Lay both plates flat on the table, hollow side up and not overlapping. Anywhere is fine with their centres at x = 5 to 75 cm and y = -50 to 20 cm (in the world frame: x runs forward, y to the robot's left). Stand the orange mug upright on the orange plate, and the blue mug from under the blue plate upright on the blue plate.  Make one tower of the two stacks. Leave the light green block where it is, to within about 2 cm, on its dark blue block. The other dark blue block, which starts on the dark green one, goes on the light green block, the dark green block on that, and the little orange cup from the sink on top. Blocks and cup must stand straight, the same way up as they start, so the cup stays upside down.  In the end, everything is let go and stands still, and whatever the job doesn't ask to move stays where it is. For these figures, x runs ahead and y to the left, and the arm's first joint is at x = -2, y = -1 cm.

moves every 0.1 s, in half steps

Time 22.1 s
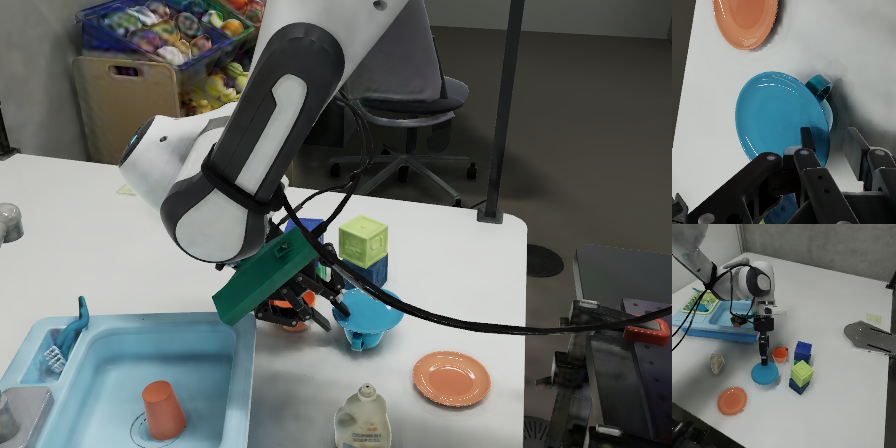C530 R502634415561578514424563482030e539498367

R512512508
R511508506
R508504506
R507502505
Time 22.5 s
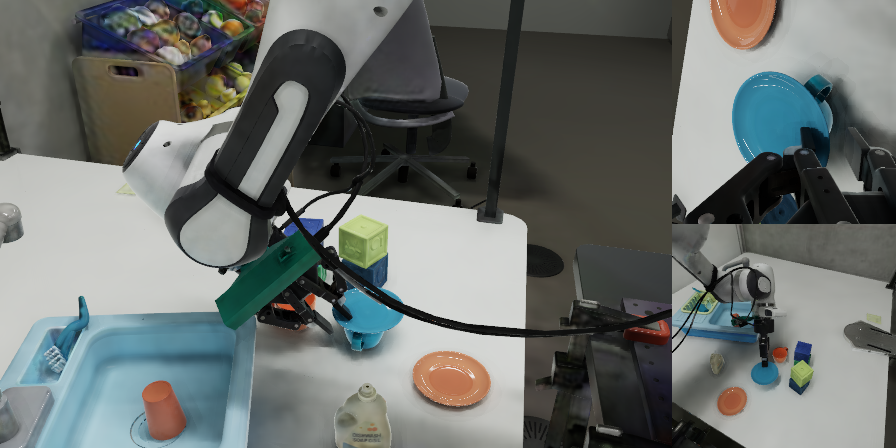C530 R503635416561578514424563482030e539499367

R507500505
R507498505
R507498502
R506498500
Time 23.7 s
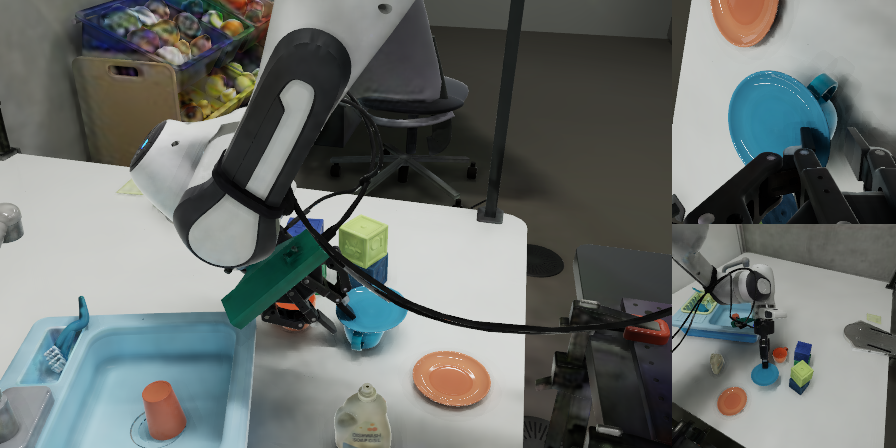C530 R504635416560579514424562481030e539497367

R497494497500500500471
R499490499500500500471
R497478497500500500474
R499470496500500500484
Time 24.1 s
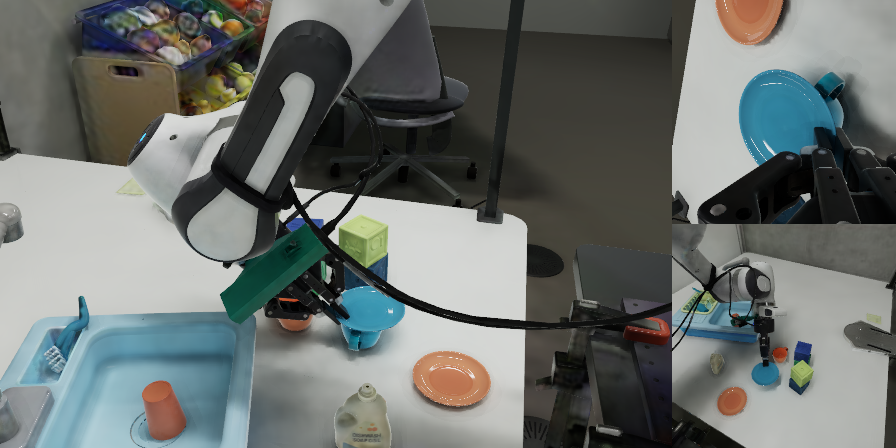C530 R504633417560579515424562481009e540496366

R500460494500500500491
R502450496500500500493
R516440499502490496494
R529434506502478493495
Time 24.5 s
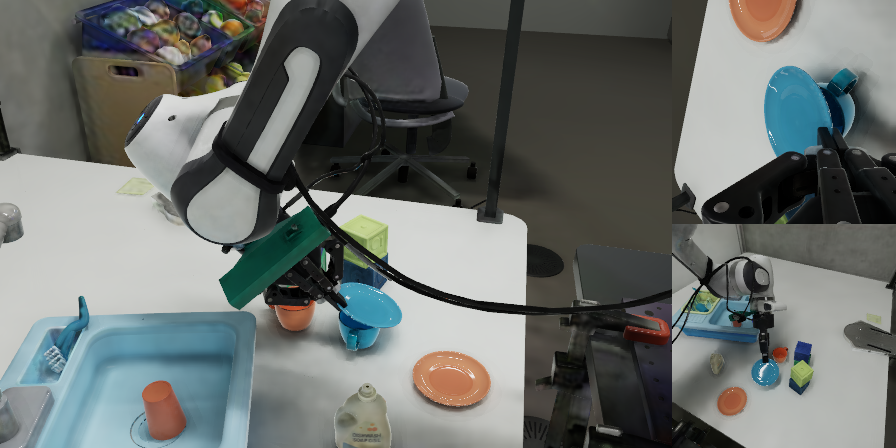C530 R504627417559579517424562480003e541491365

R556444511505466490500
R574458516506458489500
R591476520508454488500
R598488522506452489500
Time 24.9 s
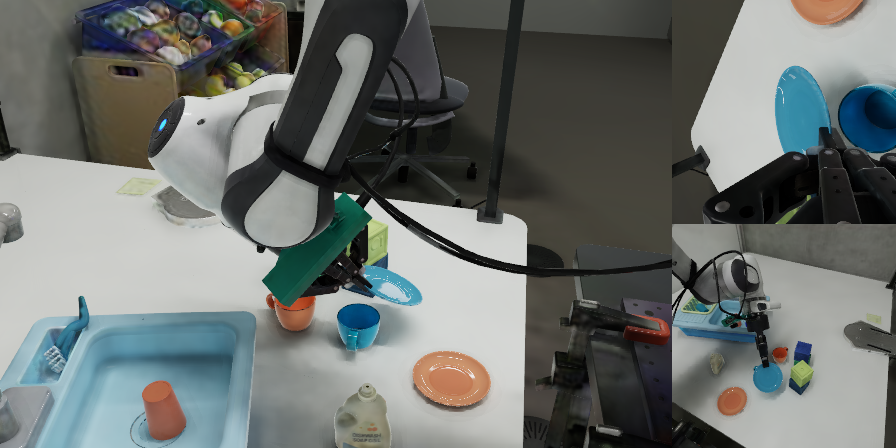C530 R514623420559574533434567467002e544483361

R598498522506452489498
R595504522506450489498
R590510521508452490498
R581514521508454490498
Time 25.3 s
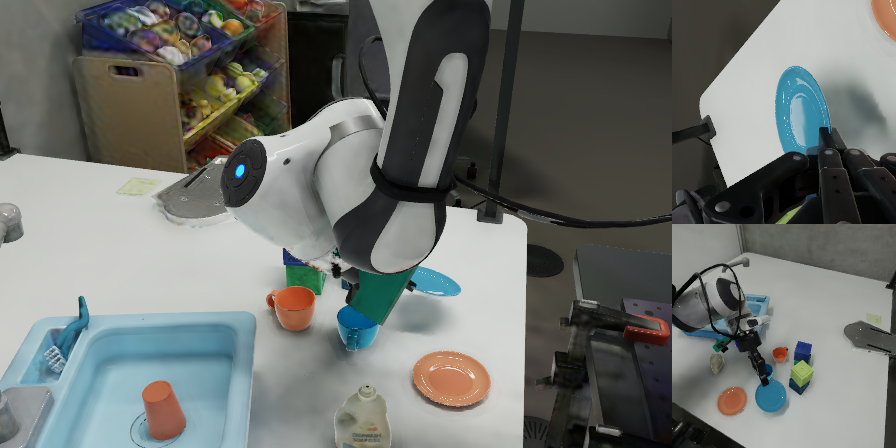C530 R528626424552569549450572452002e546479356

R554508515507468496499
R539512513509474498499
R525514515507476499499
R517518519510478499499
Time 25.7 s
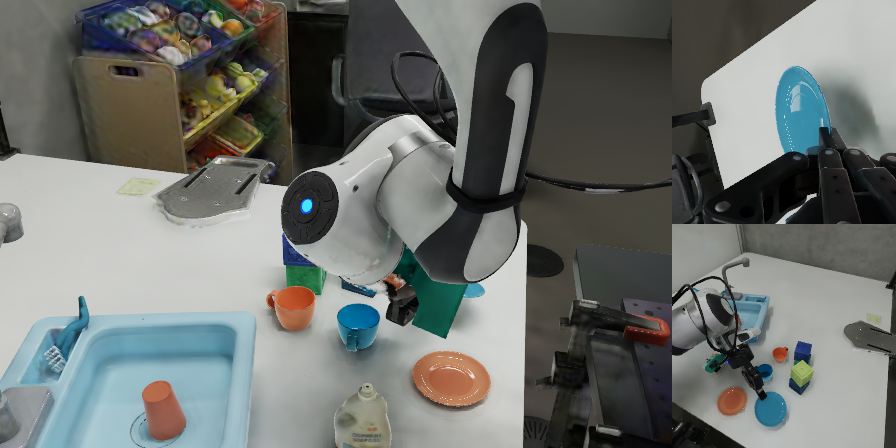C530 R537628425546567558460574445002e546479353

R514522522510480499499
R505526520510486499499
R496526520510490502499
R488524519510494502499
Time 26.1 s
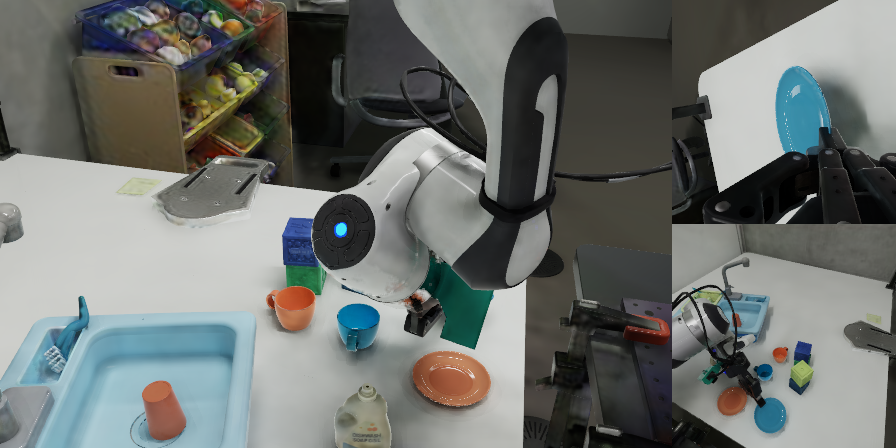C530 R541631425542566562466575443002e544481350

R485524522510496502499
R482522522508496503499
R479524524508496503499
R476520524510496505499
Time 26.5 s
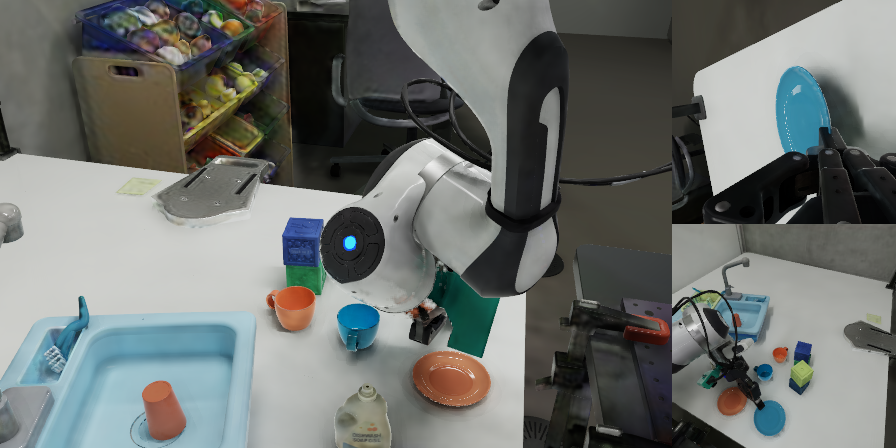C530 R542634424542566562467575442002e543483350

R475514526510498505499
R473510524511498503499
R473508524510498505499
R473506524510498505499
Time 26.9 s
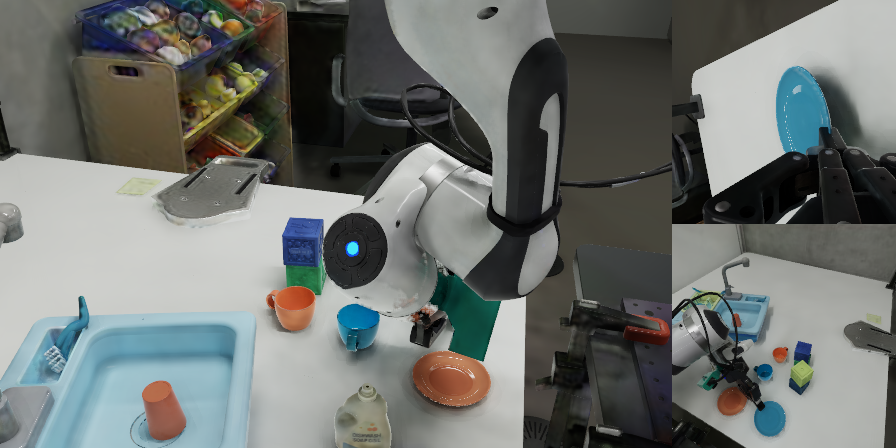C530 R542635425541566563468575442002e543484349

R473506524508500503499
R478506520507500502499
R487506515
R495504510
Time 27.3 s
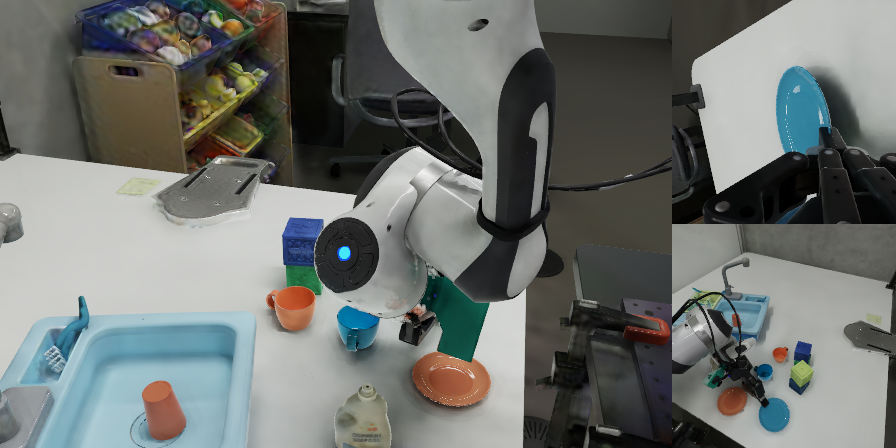C530 R538636427539565565467576444002e542486349

R501500504
R504496502
R504494499
R503494497
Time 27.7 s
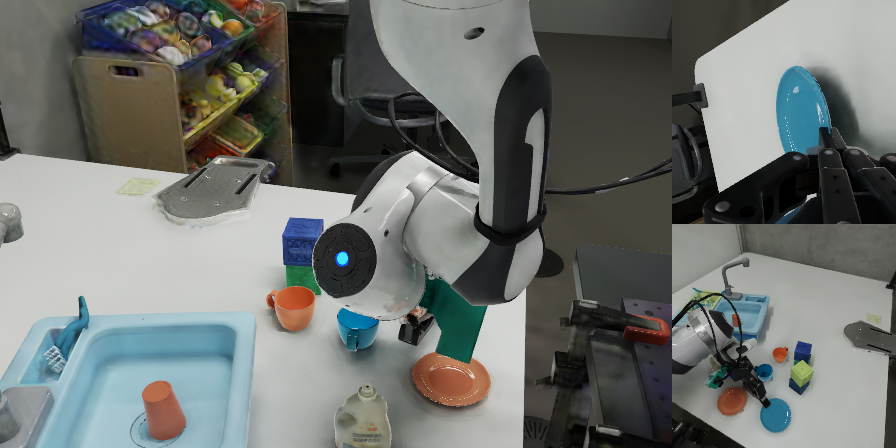C530 R539636428540564566467577445002e541487349

R502496496
R500496494
R500496494
R500496494
R500496494
R500496494
R502498496
R503498497
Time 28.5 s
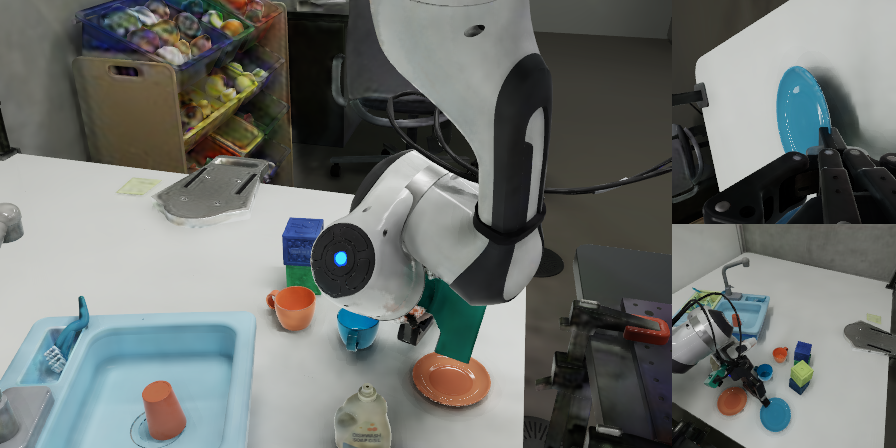C530 R538636428540564566467577445002e541487349

R504498499
R504500499
R504500499
R503500497
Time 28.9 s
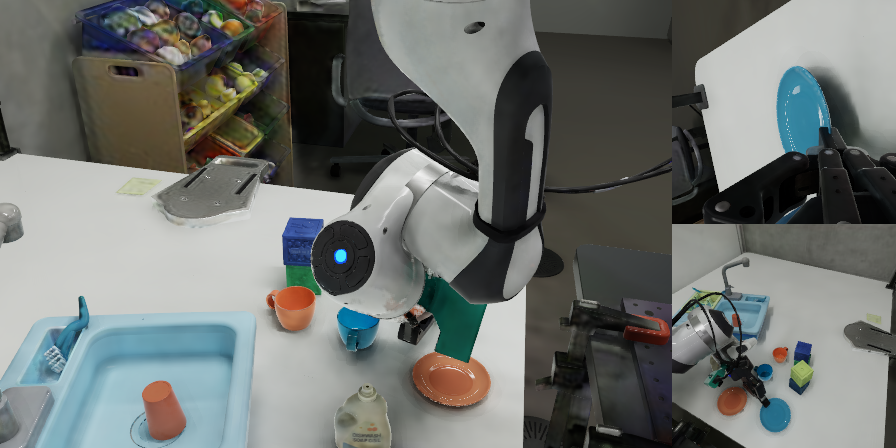C530 R539636428540564565467577445002e541487350

hold
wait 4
R500506500
R500514500
R500514500500500500520
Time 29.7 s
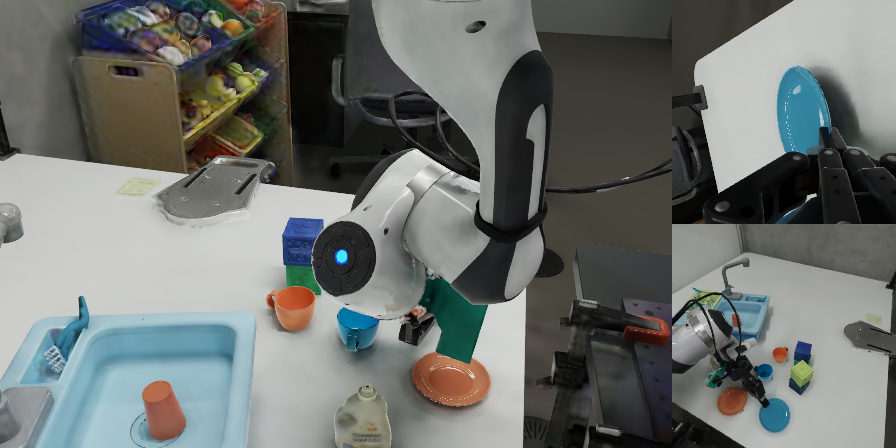C530 R539636427540564565467577445003e541486350

R500514503500500500520
R501512504500500500517
R501512504500500500507
R501512504
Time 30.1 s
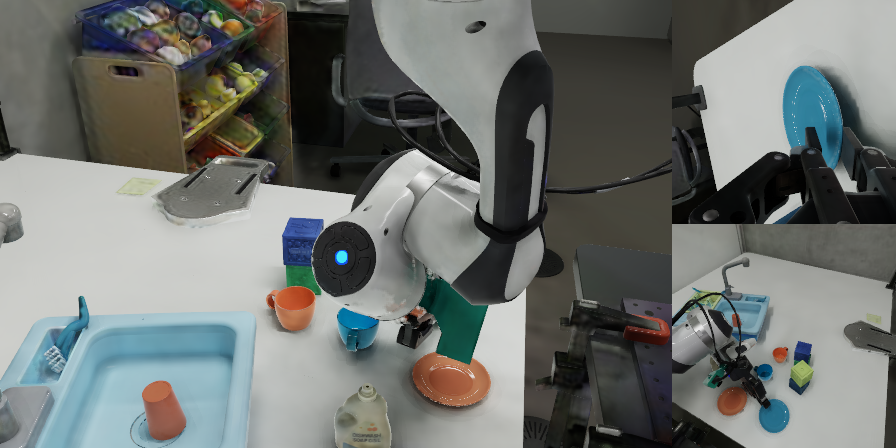C530 R539636427540564565467577445022e541487350

R500512503
R500512503
R498512504
R497510503
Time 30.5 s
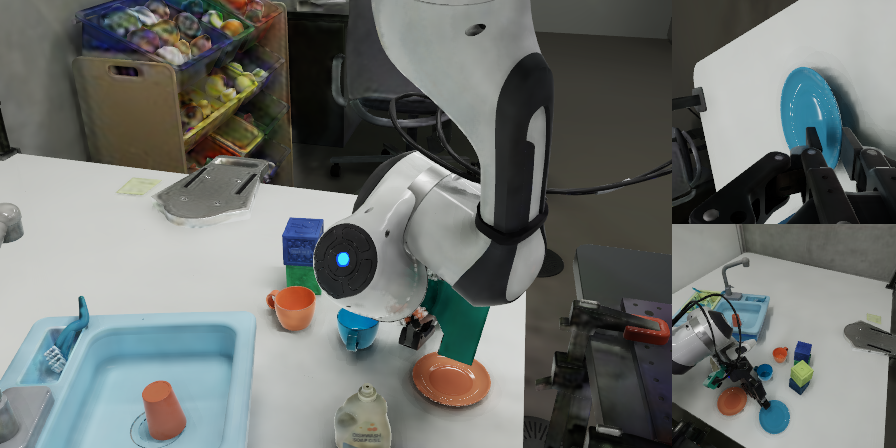C530 R540636427541564565467577445021e541487350

R494508503
R493506504
R488504492
R483502481
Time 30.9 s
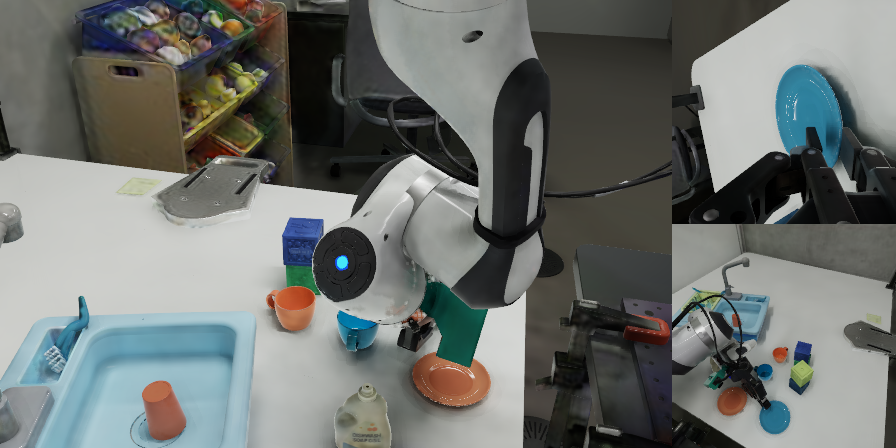C530 R538637427540564565467577445021e541488350

R479498468
R477490459
R485454468
R494416478504504499500
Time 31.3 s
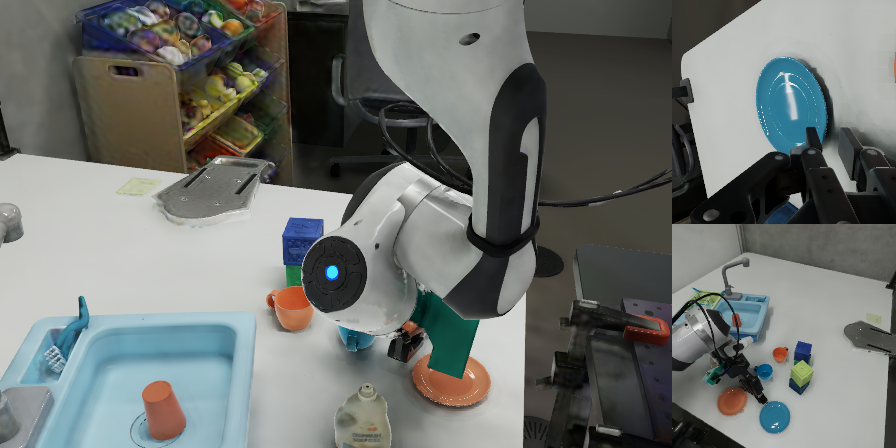C530 R535638423539565565467576444021e541487349

R497398484498514507540
R501394483489522515540
R502406482482532522540
R502422482476538527540
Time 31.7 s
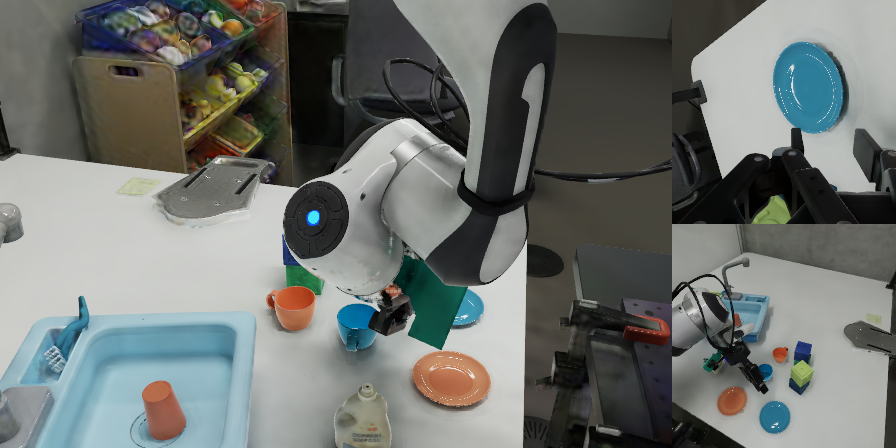C530 R531627423539570560456571446047e547477351

R495438480474540531537
R488452475471540534528
R482462471470540535519
R477468469470538535510
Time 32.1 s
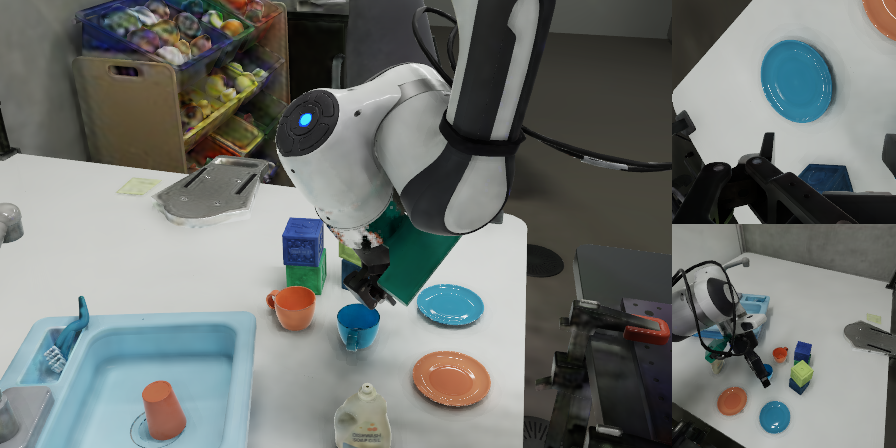C530 R526622423536582544434556449080e554469360

R475472469470538535500
R472474469471538534500
R472476469471538534500
R470476470473538535500
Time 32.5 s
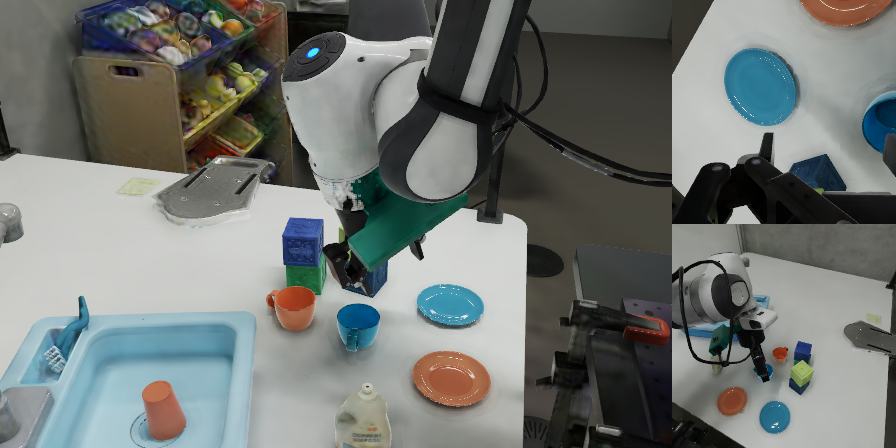C530 R520620421527592527417536459081e559465368

R469480472473536535500
R470484473474534534500
R483486475480526526500
R488490475483522520500
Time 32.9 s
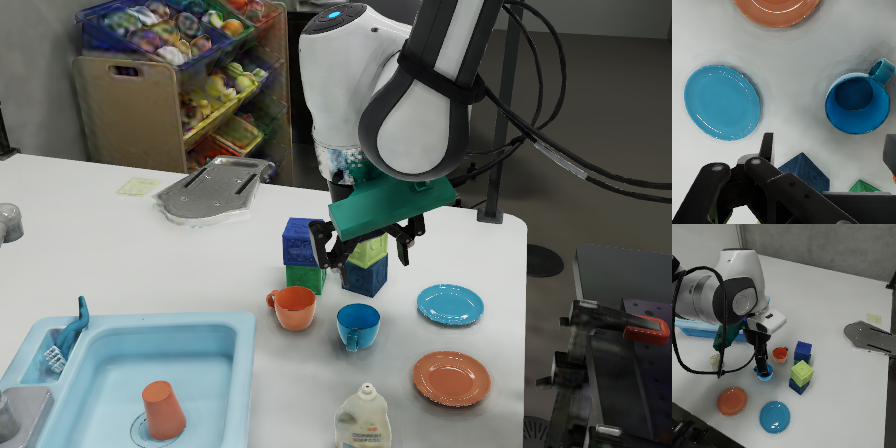C530 R514620421515598513406518471081e563464374

R490492474485520519500
R491494473485518519500
R493494477486516518500
R498500480487516515500
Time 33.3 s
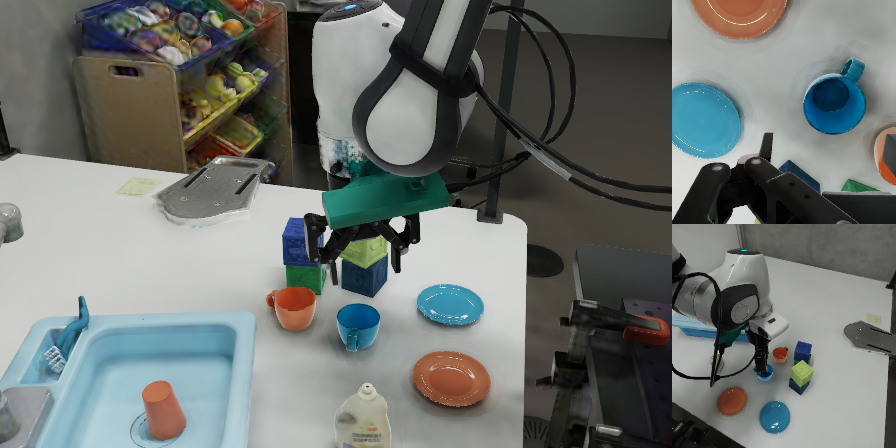C530 R511620419507600506403508479081e565464378

R502504482487516515500
R505506482488514514500
R506504483492508510500
R509504483494504505500
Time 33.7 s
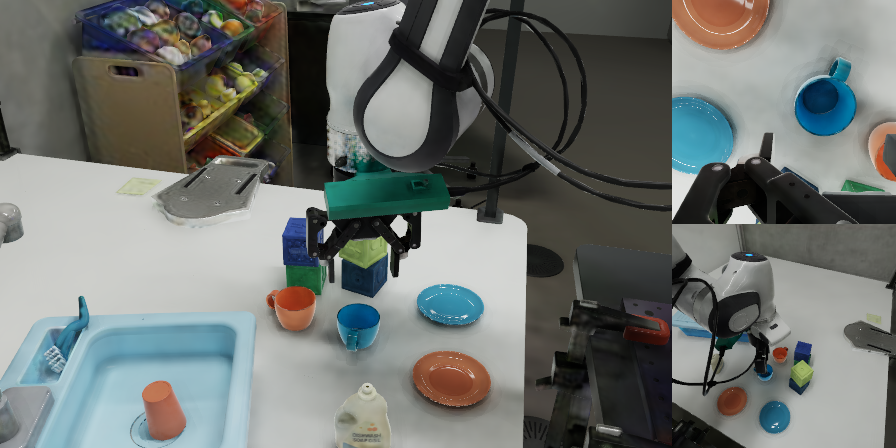C530 R510621419501600501401501485081e567464382

R509502483
R508502482
R509502483
R509500486
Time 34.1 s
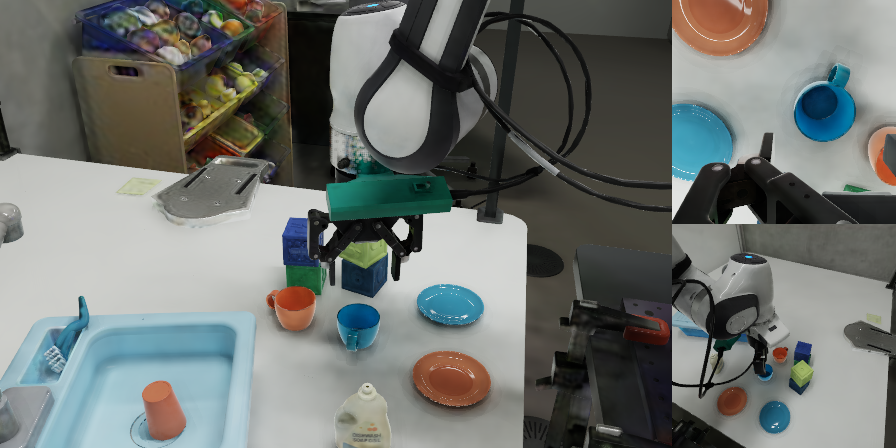C530 R511621418500600500401500486081e567464382

R506498492
R504496496
R501494499
R500494500
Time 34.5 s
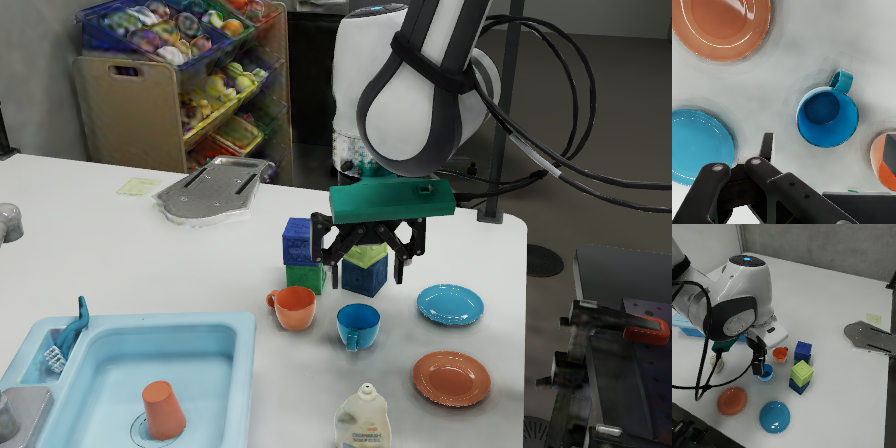C530 R511622417500600500401500485081e567464382

R500494500
R500494500
R500494500
R501496499
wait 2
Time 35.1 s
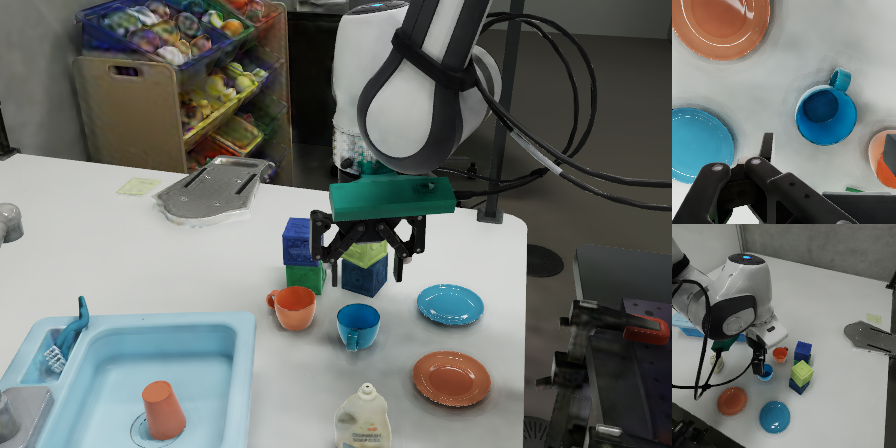C530 R511621417500600500401500485081e568463382

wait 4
R490526504
R480548505
R478554506
R477566507
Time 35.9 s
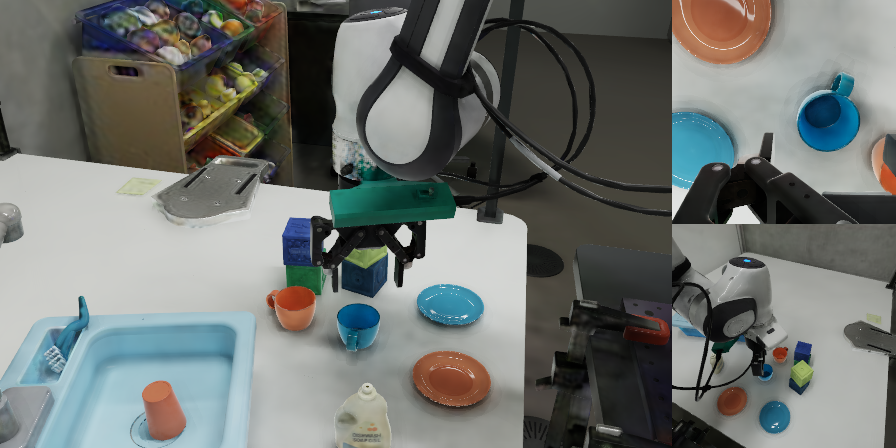C530 R512624416501600499401500485081e566465383

R477572510
R480570510
R480566510
R480558510
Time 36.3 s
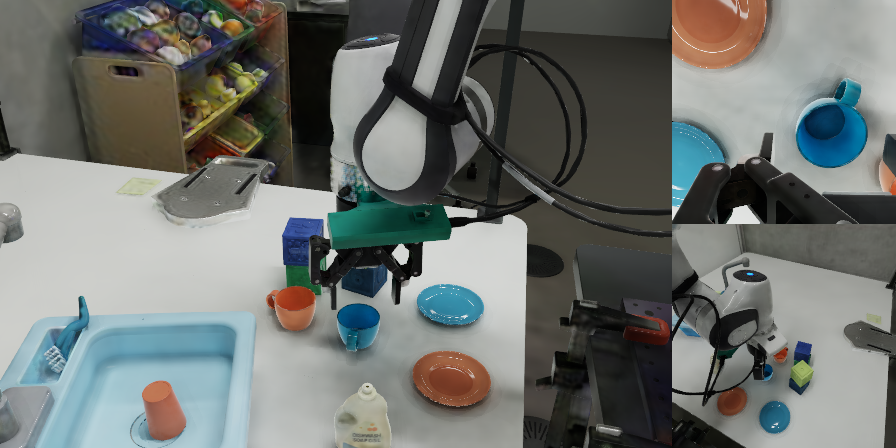C530 R511630416501600499401500485081e563470385

R481544512
R482538510
R484536509
R487538509
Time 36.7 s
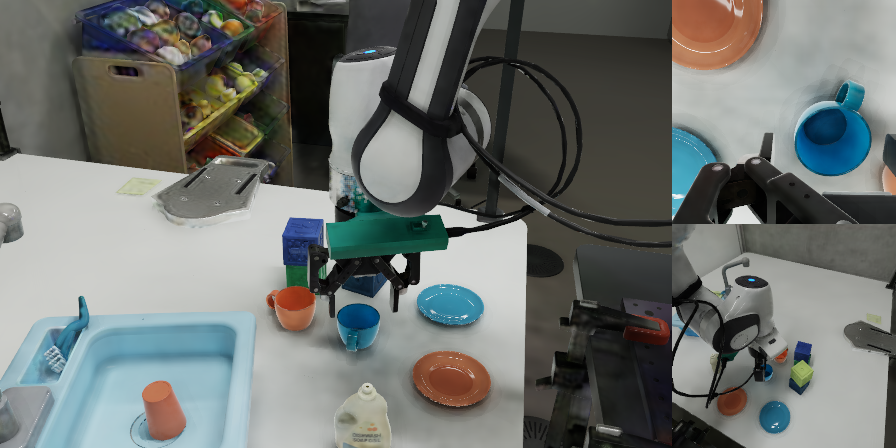C530 R511633416501600499401500485081e561472386

R488540508
R490542507
R488536508
R487530509
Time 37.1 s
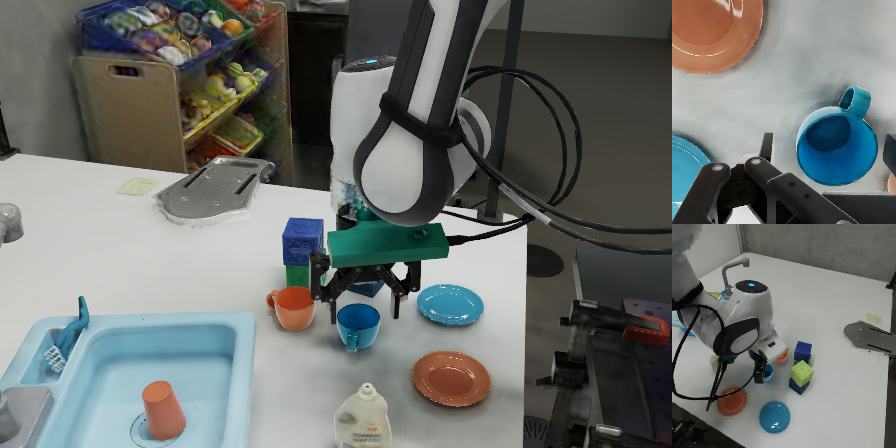C530 R511636416501600499401500485081e560474387

R487526509
R487522509
R487522509
R490520509
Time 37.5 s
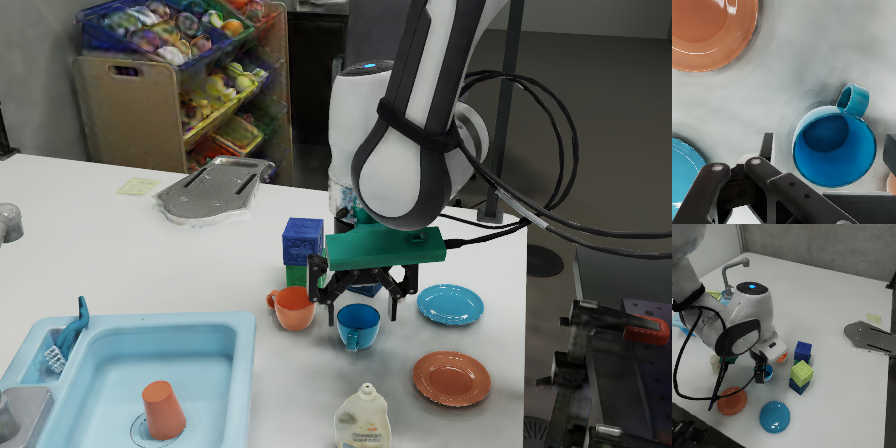C530 R510637416500600499401500485081e559475387

R493516507
R497510506
R501502504
R503496503
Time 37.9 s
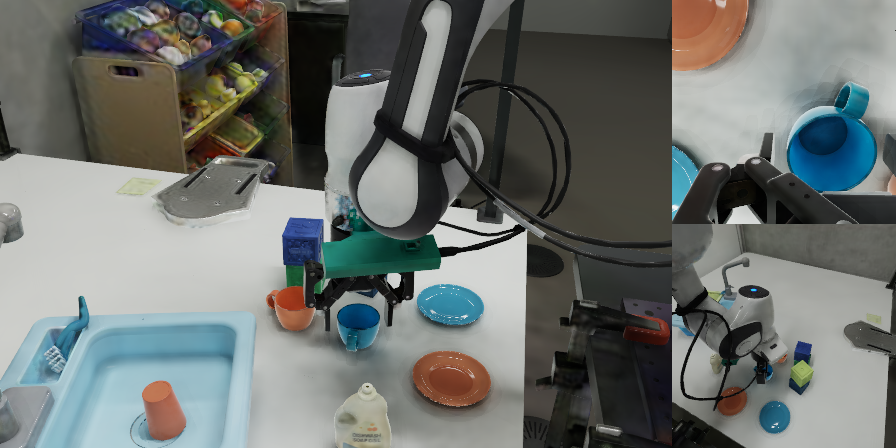C530 R509639417500600499401500485081e558478388

R501494501
R503494500
R501494499
R503494497
R503494497
R503494497
R504494499
R504494499
R504494499
R503494497
R504496496
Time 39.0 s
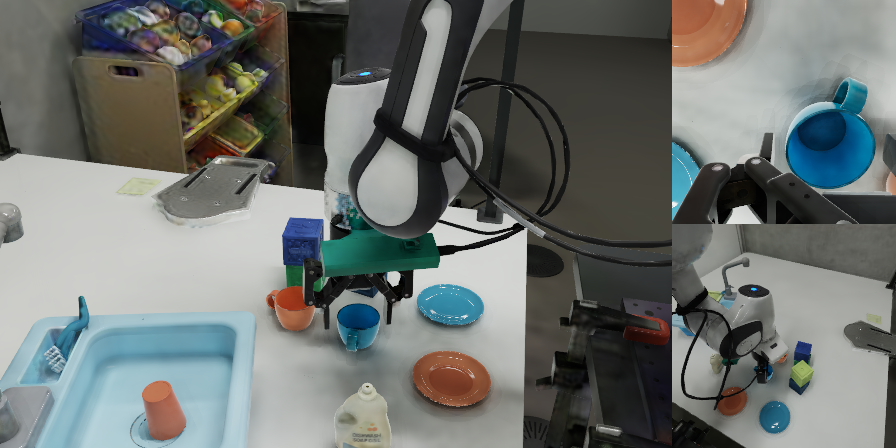C530 R509639418500600500401500486081e558477388

R504498496
R504498496
hold
hold
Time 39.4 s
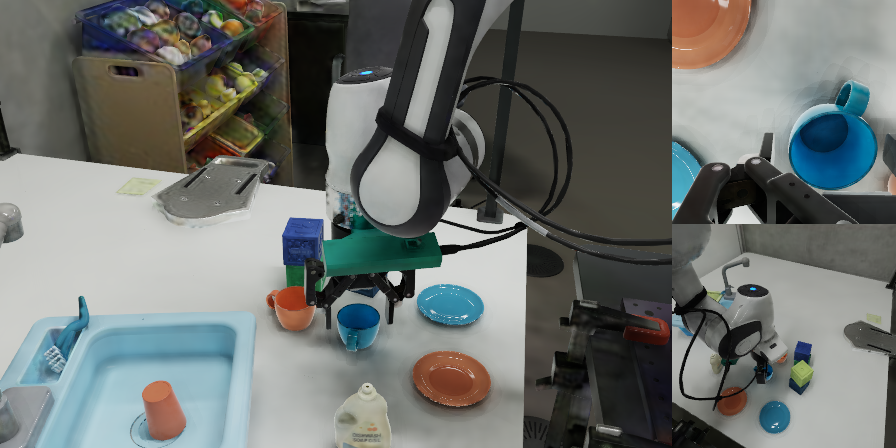C530 R509639417500600500401500485081e558477388

hold
hold
hold
R500502500500500500460
R500502500500500500460
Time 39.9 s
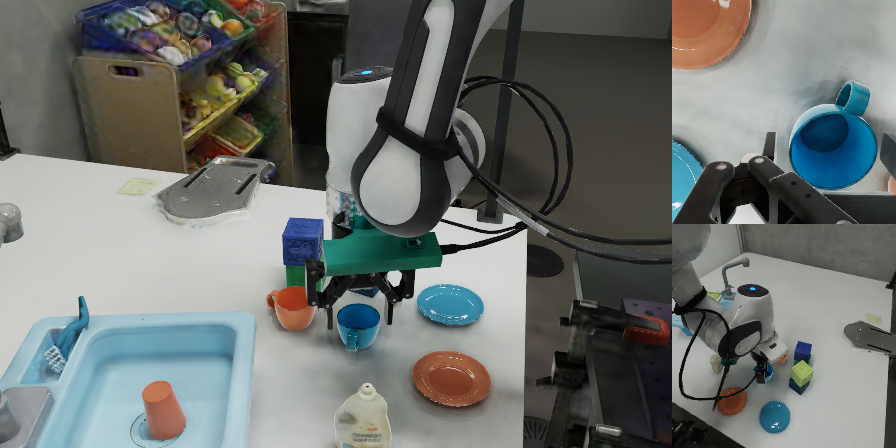C530 R509639417500600500401500485072e559477387

R500502500500500500460
R500502500500500500460
R500502500500500500460
R500502500500500500460
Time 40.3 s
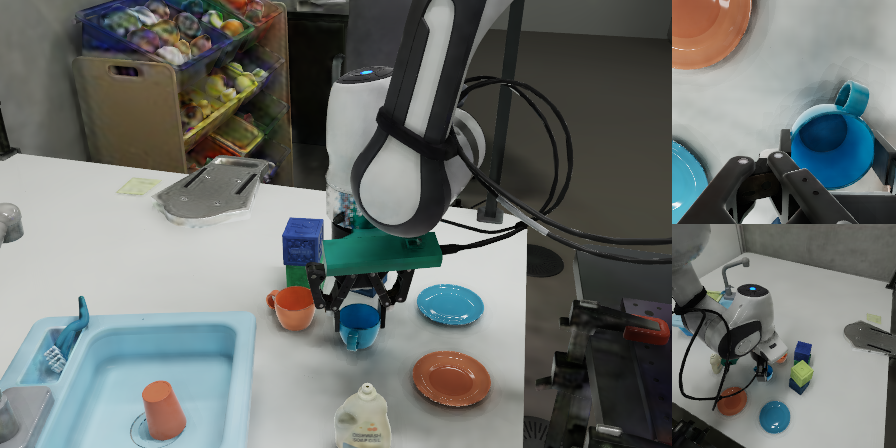C530 R509639417500600500401500485058e559477387

R500502500500500500460
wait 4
R500490500
R499480501
R507456505500504500490
R517432509500508500490
R544428519499512499490
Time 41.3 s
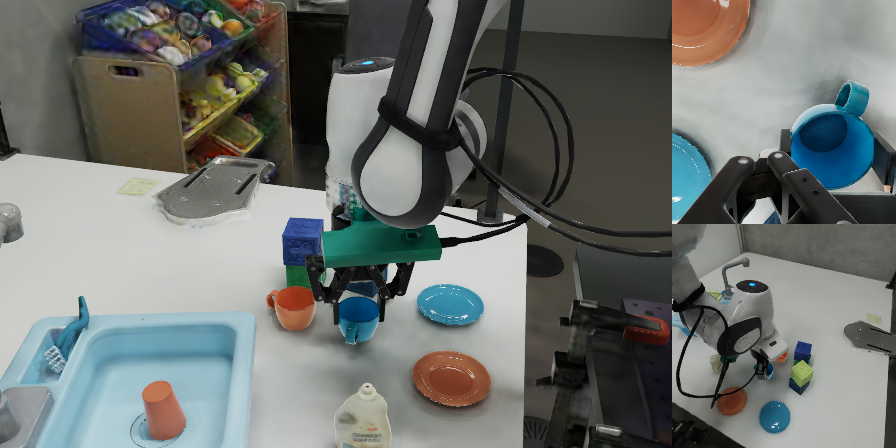C530 R509635418500600500401500487058e561474387

R568432530499514499490
R586442538499516499490
R596458540499518499490
R597470539499516499490
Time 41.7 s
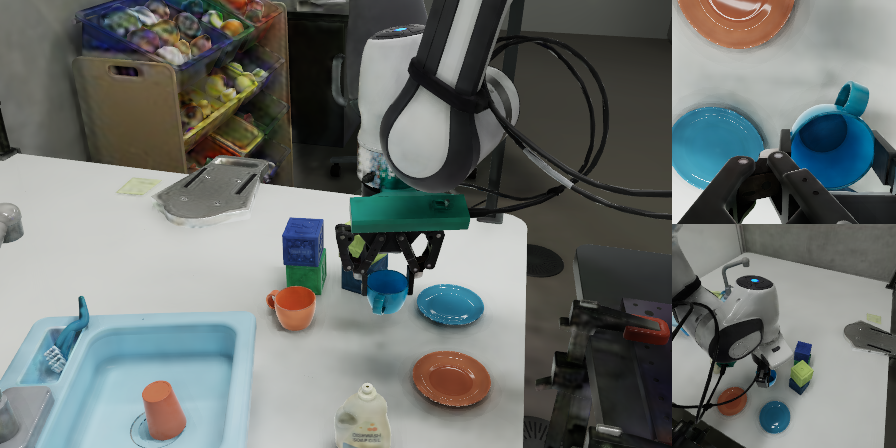C530 R521628424501600501400501496058e568467388

R594480539499516501490
R571484530499510501490
R566496534500510503490
R561504534501508504490
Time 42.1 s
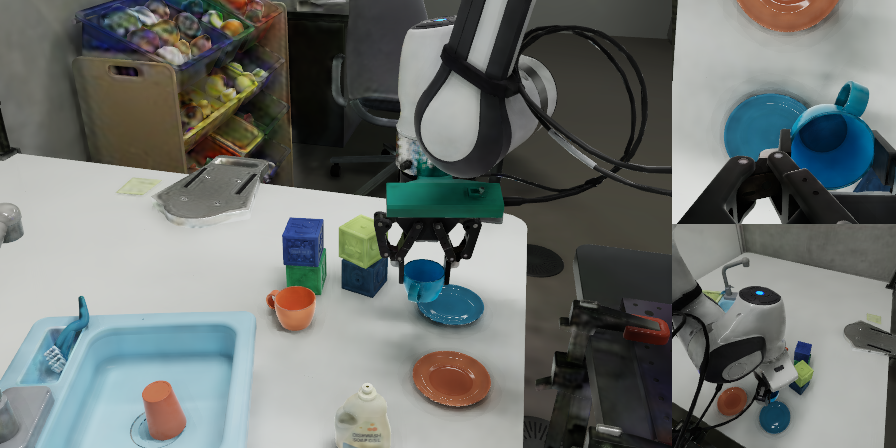C530 R533627429502600499400502506058e573465391

R559510535501508504490
R554512532501506504490
R542510529
R526518523501500504490
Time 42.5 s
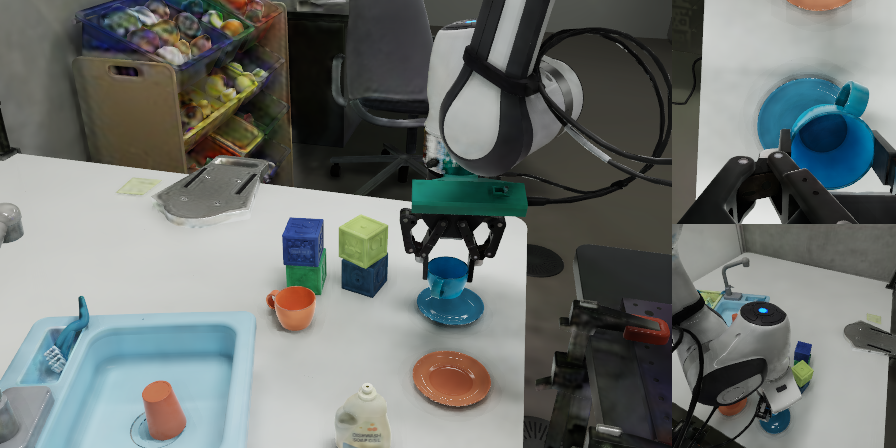C530 R541628432502600499401502511058e576465394

R512524516
R504528513503498503490
R501532513
R501532513
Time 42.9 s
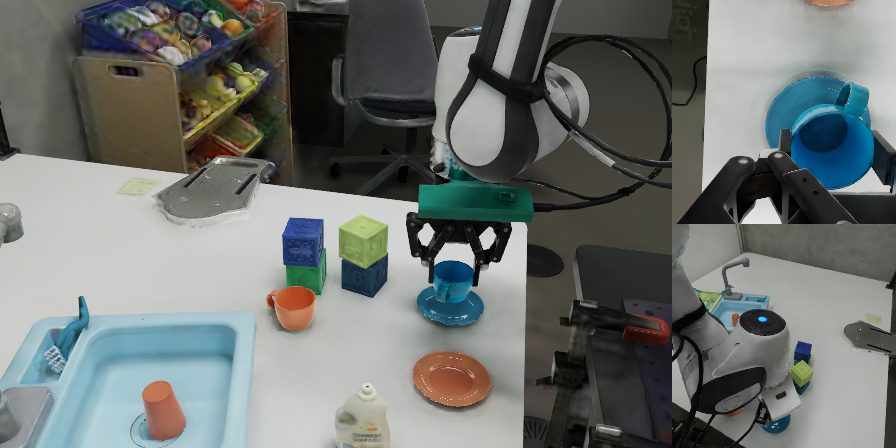C530 R543631432501600499401501512058e576466395

R501532516501498501490
R498532518
R496528520
R493522522
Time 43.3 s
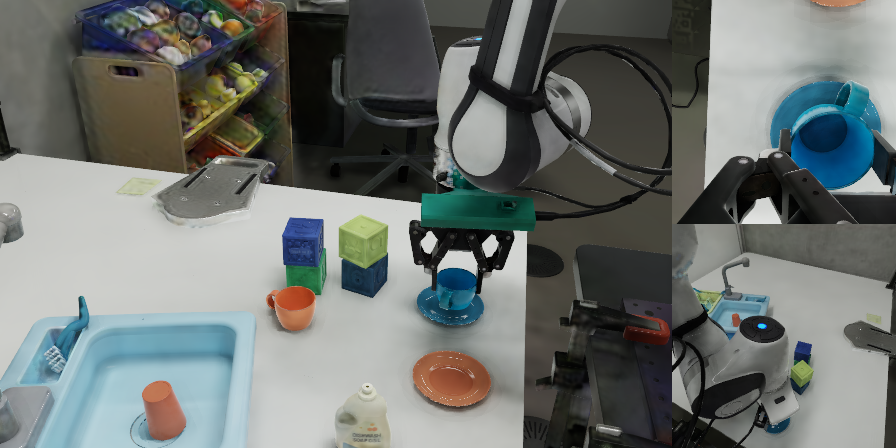C530 R544633432502600499401502512058e575468396

R492518521
R492514521
R492512521
R492512521
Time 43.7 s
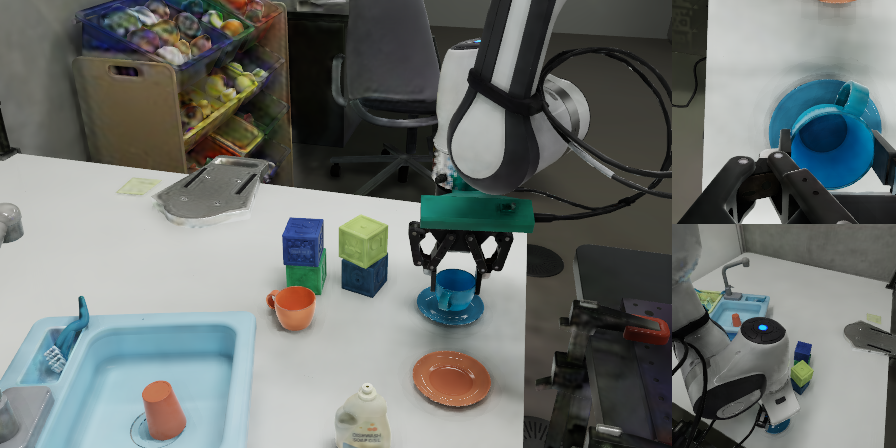C530 R544634433501600499401502512058e575469397

R494512517
R497510511
R498506507
hold
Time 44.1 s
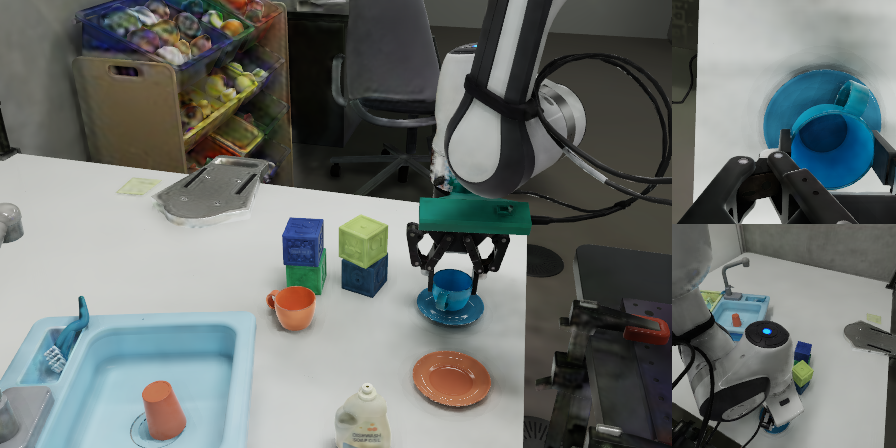C530 R543636435501600500401501511058e574471398

hold
R499496499
R499496496
R499496496
R499496496
R499496496
R499496496
R499496496
R500496497
R500496497
R501496499
R501496499
R501496499
R501496499
R503496497
R503498497
R503498497
R503498497
hold
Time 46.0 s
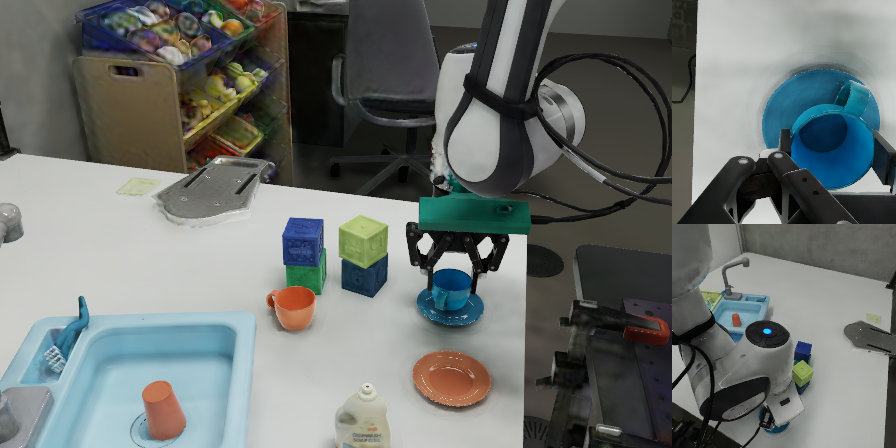C530 R543635435501600500401501511058e574471398

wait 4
R498508504
R497516506
R498518504
R500520503
R498520504500502500523
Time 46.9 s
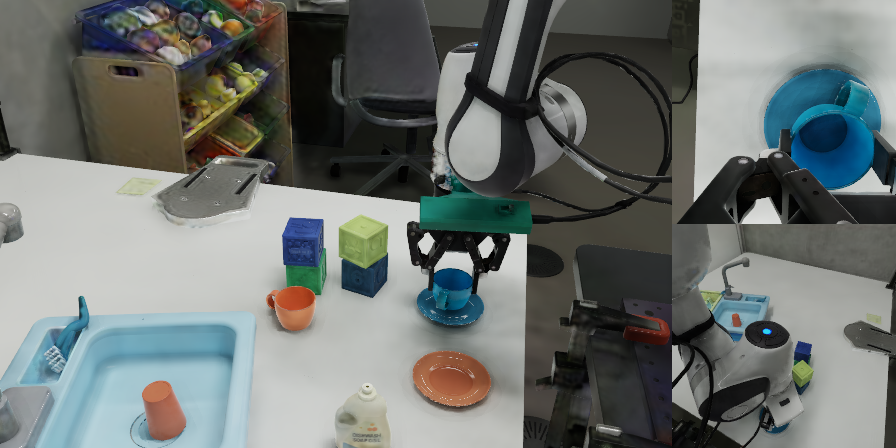C530 R544635435501600500401501511058e575470398

R497520503500502500522
R497520503500502500522
R497518503500500500515
R497518503500500500506
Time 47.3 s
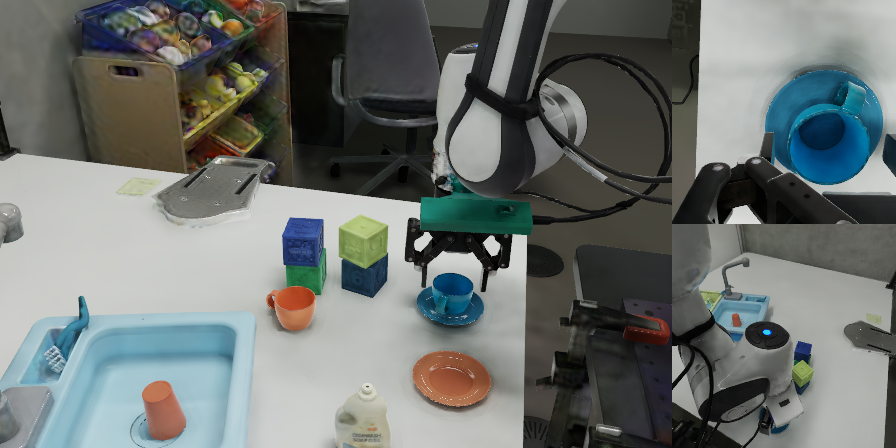C530 R544636434501600500401501511080e574471399

R496518504
R494514505
R494510508
R495504507
